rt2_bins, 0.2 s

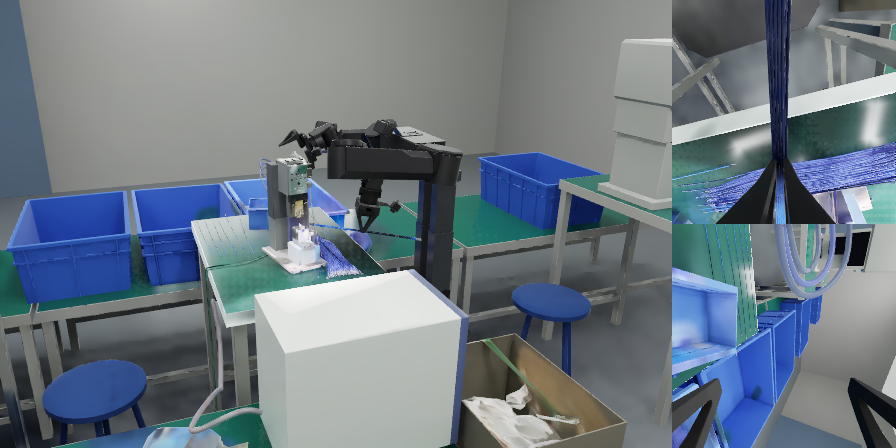R 364 -239 240, 93 1 -37, 37 0 93, 99. L 206 96 67, 18 0 -98, 25 97 5, 5. Camera 891 1754 739, -32 -88 -34, -94 34 0

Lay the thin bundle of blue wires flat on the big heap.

0 128 128 128 128 128 128 2 138 129 129 133 124 100 255
